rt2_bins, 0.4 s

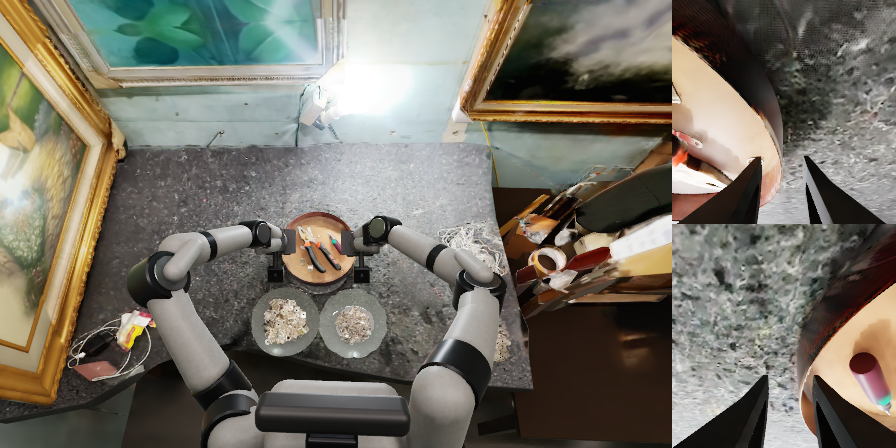R 495 -43 32, 27 2 -96, -8 100 0, 27. L 494 179 35, 35 2 -94, -5 100 0, 25. Camera -48 -11 1160, 48 3 -88, 5 -100 0

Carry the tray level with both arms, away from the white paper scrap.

0 128 128 122 128 128 128 176 128 128 122 128 128 128 181
